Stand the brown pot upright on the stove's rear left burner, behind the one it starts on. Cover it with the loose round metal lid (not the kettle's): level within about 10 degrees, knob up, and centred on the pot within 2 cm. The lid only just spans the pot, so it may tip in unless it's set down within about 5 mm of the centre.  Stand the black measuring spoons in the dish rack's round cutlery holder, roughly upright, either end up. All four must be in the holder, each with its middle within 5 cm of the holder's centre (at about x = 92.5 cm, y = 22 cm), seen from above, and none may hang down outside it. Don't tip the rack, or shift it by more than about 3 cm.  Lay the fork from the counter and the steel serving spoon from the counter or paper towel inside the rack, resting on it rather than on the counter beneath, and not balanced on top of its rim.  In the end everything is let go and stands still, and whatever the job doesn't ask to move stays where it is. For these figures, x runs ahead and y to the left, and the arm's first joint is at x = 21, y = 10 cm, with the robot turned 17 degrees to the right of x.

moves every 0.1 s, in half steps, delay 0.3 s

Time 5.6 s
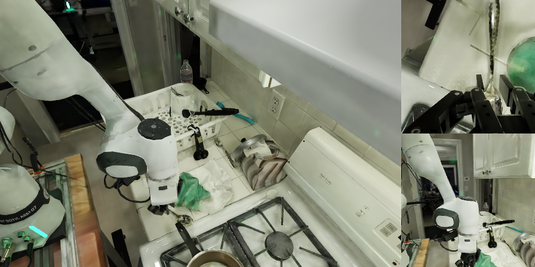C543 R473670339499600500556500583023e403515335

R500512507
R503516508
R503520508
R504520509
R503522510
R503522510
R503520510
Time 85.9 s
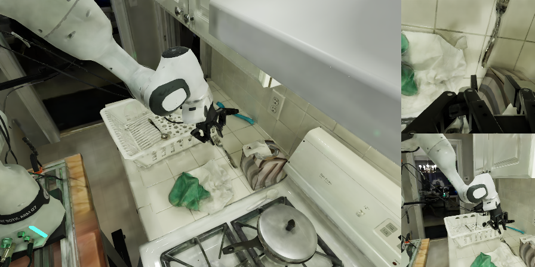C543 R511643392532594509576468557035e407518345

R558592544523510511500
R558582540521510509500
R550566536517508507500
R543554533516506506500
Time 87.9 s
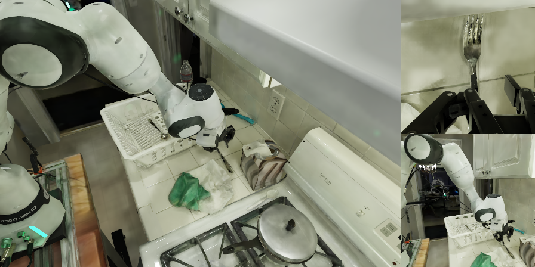C543 R520669405525593526586466539035e431535347

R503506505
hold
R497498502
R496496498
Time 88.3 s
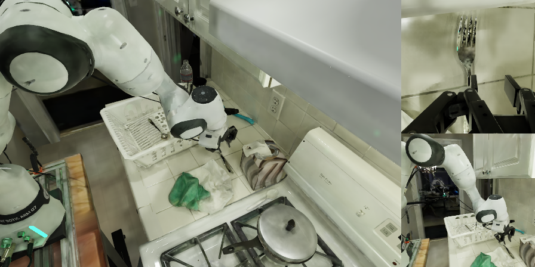C543 R522670406525593528586465538035e432537346

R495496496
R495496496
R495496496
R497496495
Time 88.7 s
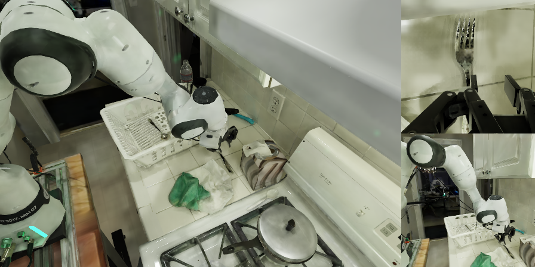C543 R522670407524593529586466538035e433537347

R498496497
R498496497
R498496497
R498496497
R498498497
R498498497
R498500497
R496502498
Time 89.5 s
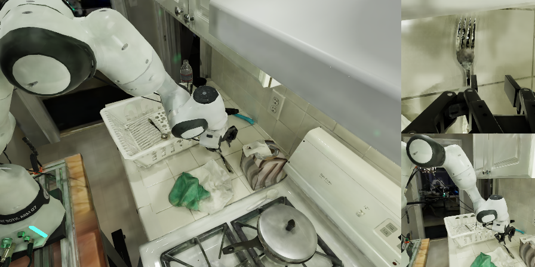C543 R522670407524593529586466538035e432537346

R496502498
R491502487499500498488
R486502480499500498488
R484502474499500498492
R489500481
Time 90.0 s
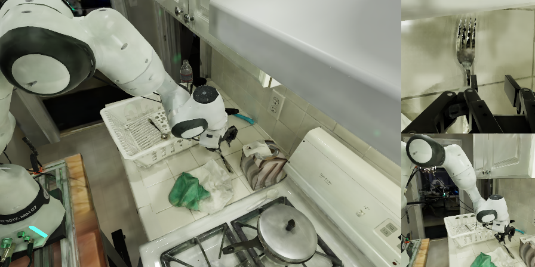C543 R522670406524593528586466538032e432537346

R491498484
R492498489
R493498490
R493498490
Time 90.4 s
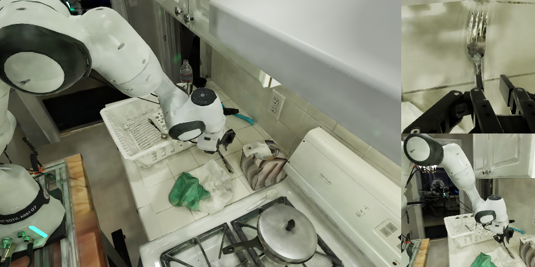C543 R520671403523594527586468539024e431536345

R491498491
R494498495
R497496500504502495500
R501496504504502495500
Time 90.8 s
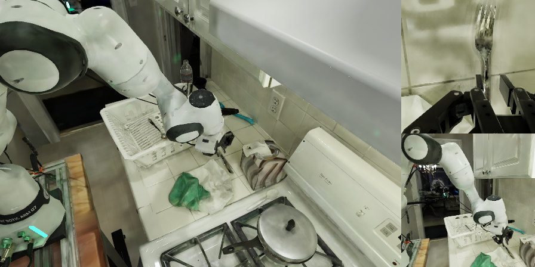C543 R518671400522594527586468539024e431535344

R503496508
R503496508
R506496508
R505498507
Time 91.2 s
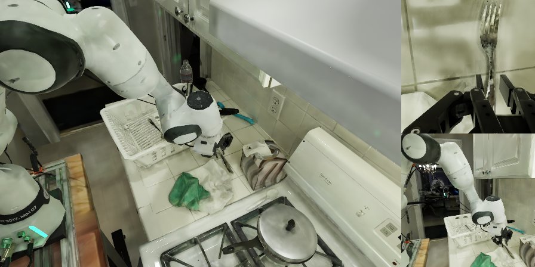C543 R517671399523594527587468539024e430534344

R502500503
hold
hold
hold
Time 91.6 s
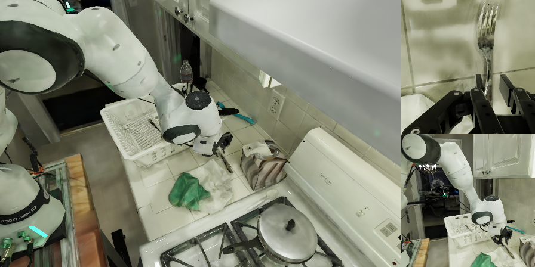C543 R517670400525593528586466538024e430534343

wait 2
R503510508
R504516509
R505522514
R506522515
R509522516
R512524516
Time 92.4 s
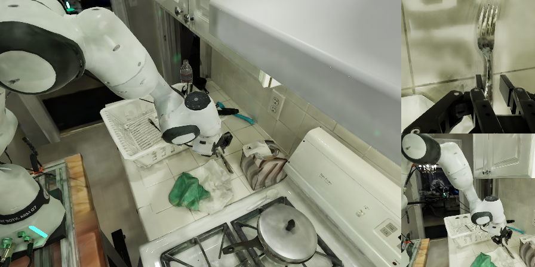C543 R517671400525593528586466538024e431534343

R515524514
R518524514
R518520512
R517516510
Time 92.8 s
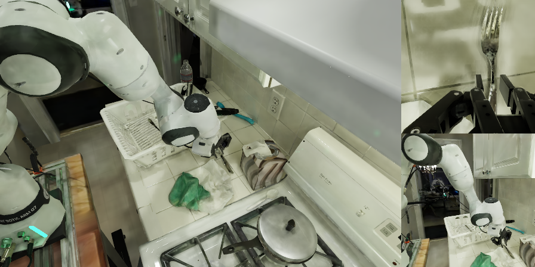C543 R517673401524593528586466538024e432536344

R516512508
R515510507
R512508506
R508506504
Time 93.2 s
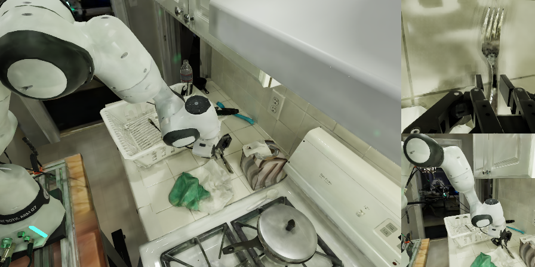C543 R517675402524593529586466537024e433537344

R504504499
hold
hold
hold
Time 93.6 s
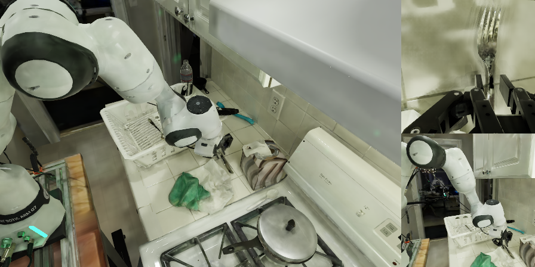C543 R519676403525593528586465538024e434538346

hold
hold
hold
hold
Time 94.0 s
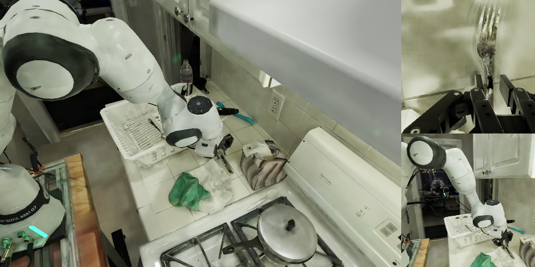C543 R519676402525593528586465538024e434539346

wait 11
R497500500500498500476
R497500500500498500476
R497500500500498500479
R500496500500500500489
R501496502500500500492
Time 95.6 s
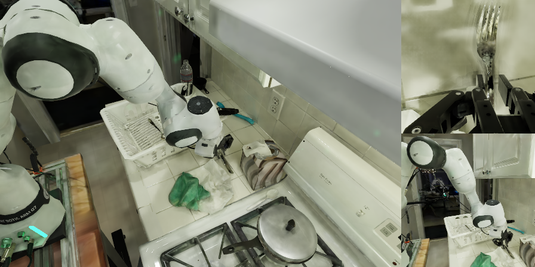C543 R519676402525593528586466538011e434539346

R501496502500500500492
R501496502500500500492
hold
hold
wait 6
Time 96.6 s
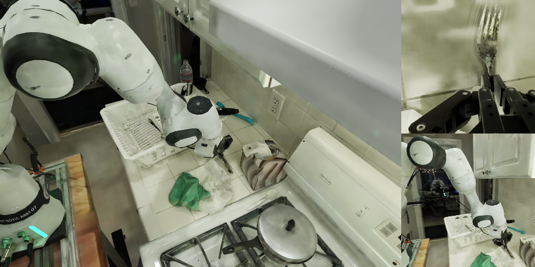C543 R519676402525593528586466538008e434538346

hold
R505480487
R512460472
R518436456
R521422443
R510404439
R497392441
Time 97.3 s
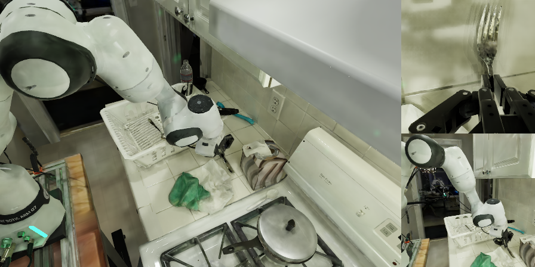C543 R521672400525593528587466536008e432536344

R470378448500494503492
R448368454498492504492
R420368463496490505492
R400370470495488506492
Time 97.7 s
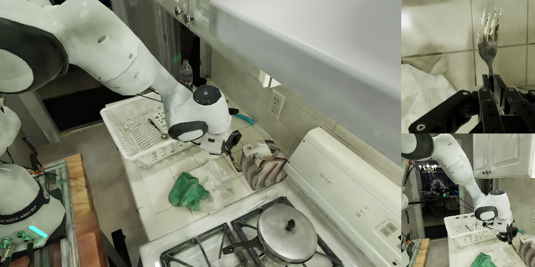C543 R524657391525593528587466536008e424528338

R392406493495488506492
R390440511496488505492
R394468526496490505492
R422488521498492504492
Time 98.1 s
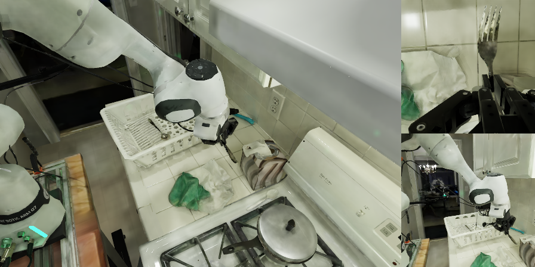C543 R514638388520594527586470541008e409518337

R429494528501492504492
R429496535501494504492
R423496547501492504492
R438494541501494502492
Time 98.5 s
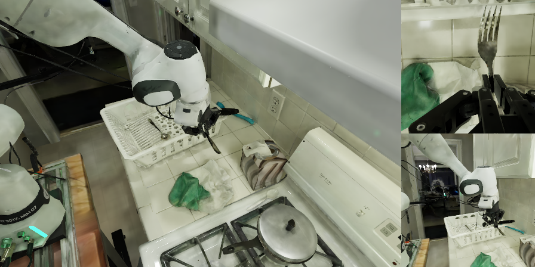C543 R500635391517596525585474545008e396513340

R434492542501496502492
R431490544502496503492
R420490549501496504492
R437490542
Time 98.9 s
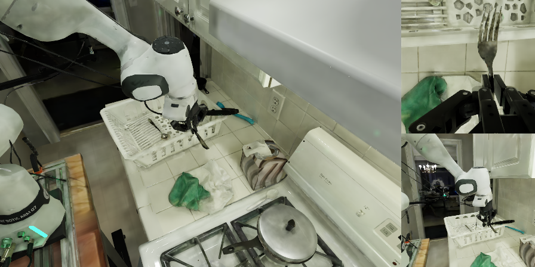C543 R490635396514596524584476549008e390512341

R435490543502498503492
R431490544502496503492
R421492551501496504492
R437490542
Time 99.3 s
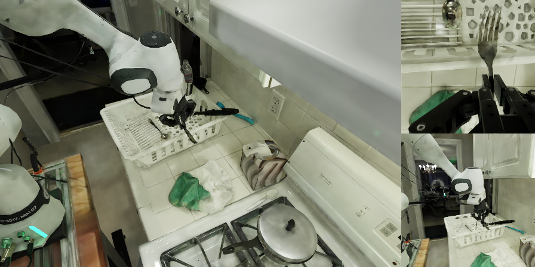C543 R480635402511597523583479551008e384511343

R434490545502498503492
R430490547502496503492
R422490553502496506492
R438490544
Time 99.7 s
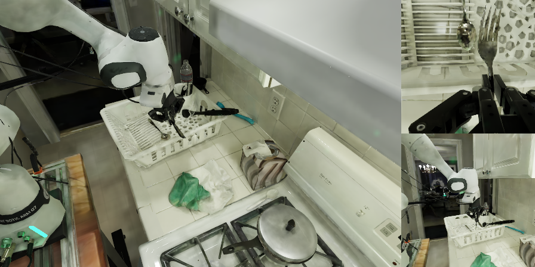C543 R469635408508597521582481554008e378510344

R436492545502496503492
R433496547502496503492
R421498554503496505492
R438498547
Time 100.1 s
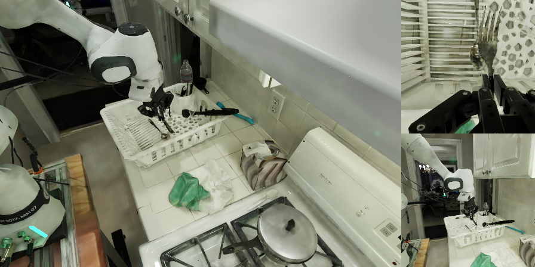C543 R459635413505598520581484556008e373510345

R441514544502498503492
R444530542502498503492
R441546544503496505492
R455564544505496504492
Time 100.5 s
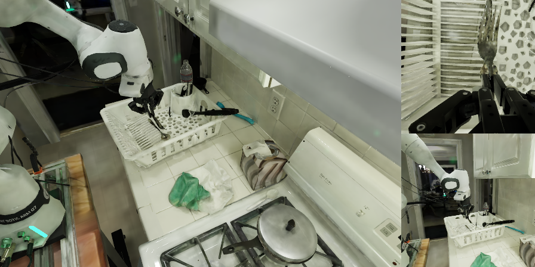C543 R449637419503598519580487558008e370510345

R468578542507498503492
R485576535507500503492
R495568531507500503492
R504560529507500503492
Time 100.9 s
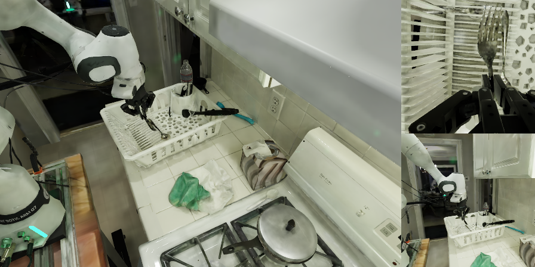C543 R441644422501599517579489560008e373510346

R507552527508500501492
R510550525507500500492
R509550523507502500492
R511536522507502500492
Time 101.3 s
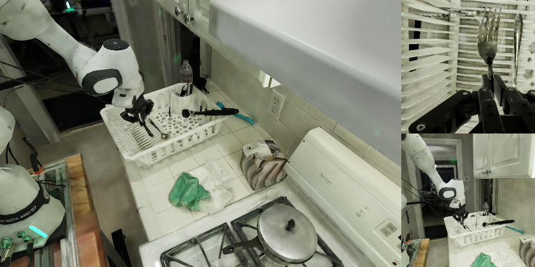C543 R439653423500599517579490561008e382511348

R509534520508502501492
R511532519508500501492
R511530519507500500492
R509524520507502500492
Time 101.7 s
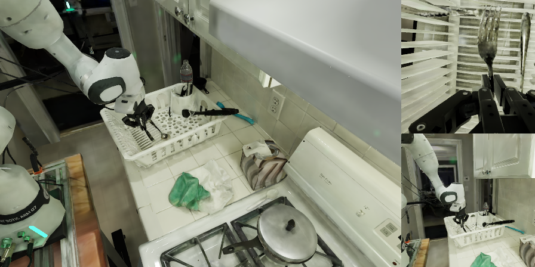C543 R439659423500599517579489560008e390513349

R506522523507502500492
R505522524507500500492
R505522524507500500492
R506524523507500500492
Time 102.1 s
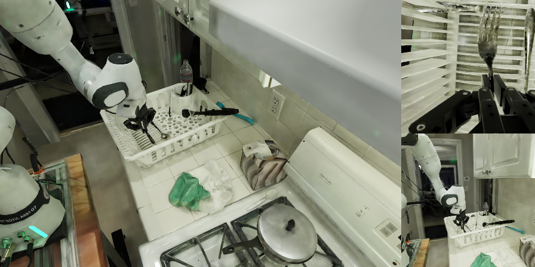C543 R440662423500598517579489560008e395514349

R506522523506500501492
R506518523
R507512524506502498492
R509506526506502498492
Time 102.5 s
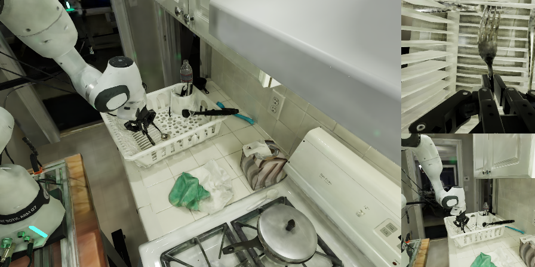C543 R439665422500598517579489560008e398515350

R509504526506500498492
R509504523507500500492
R509504523507500500492
R508504519
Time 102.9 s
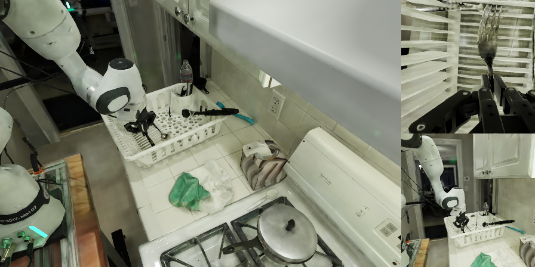C543 R439666423500599517579490560008e399516350

R505506514
R503504510
R501502504
hold
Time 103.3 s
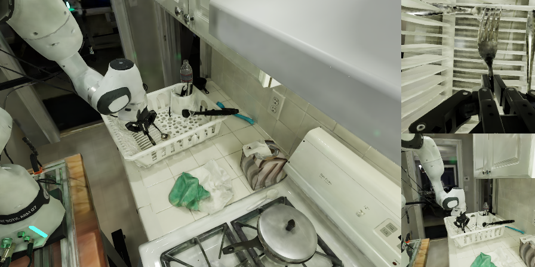C543 R440666425500598520579488559008e400516351

hold
hold
hold
hold
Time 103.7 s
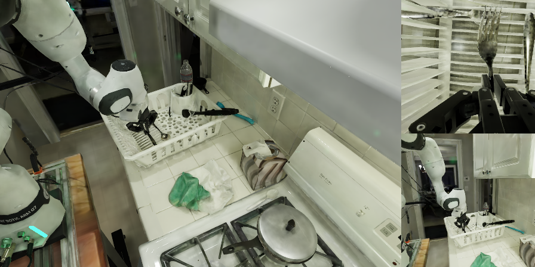C543 R440666426500598520579488560008e402517351

hold
hold
hold
hold
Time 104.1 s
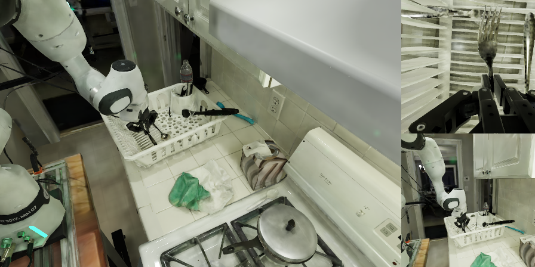C543 R441666426500598521579487560008e402517351

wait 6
R496500498500500500514
R496500498498500501513
R497500500500500500513
hold
hold
hold
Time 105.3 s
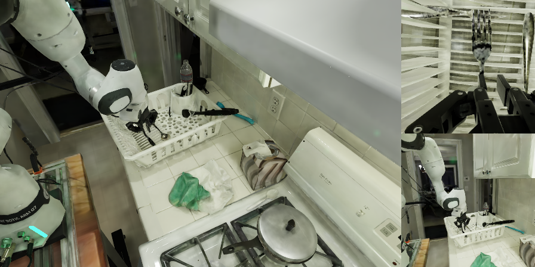C543 R440666426500598520579487560021e401517351

hold
hold
hold
hold
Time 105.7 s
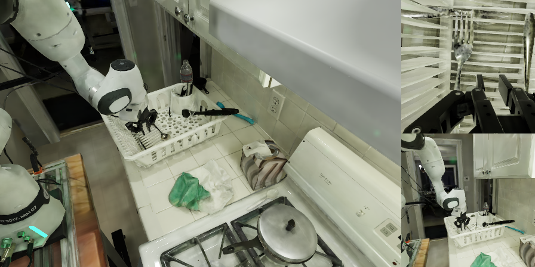C543 R440666425500598520579488560021e401517351

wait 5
R499462491
R496424483
R478398469
R460386455493498497500
R435390446491496494500
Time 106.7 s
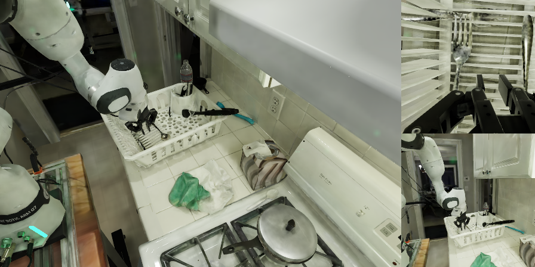C543 R439663427499597523580487558021e395515350

R418396443491496491500
R408400443494496492500
R406404444495496493500
R438426453498498494500
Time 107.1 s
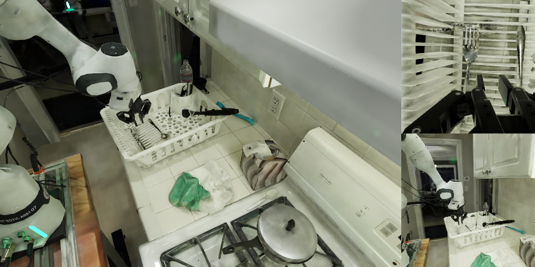C543 R432649423497598522580489559021e371512346

R467452467
R487476478
R494492487
R497498495499502506500
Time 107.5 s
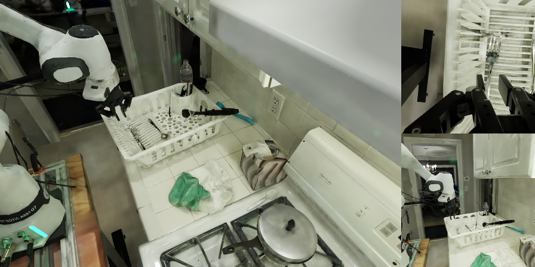C543 R421638417501598520579487560021e346514339

R494498499500502507500
R494498502
R496498505
R496500505
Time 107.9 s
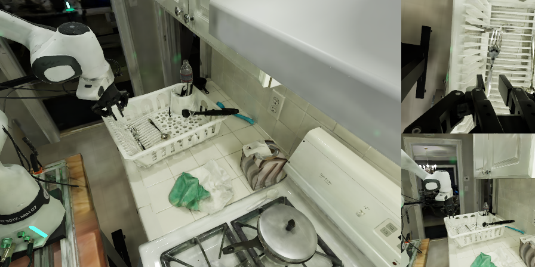C543 R421637415502598520579486560021e340516336

R497500507
R499500506
R501500504
hold
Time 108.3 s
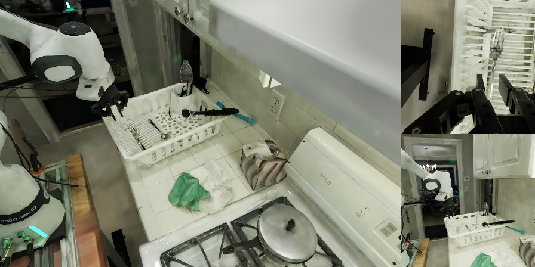C543 R420637415500598520579487559021e340516336

hold
hold
hold
hold
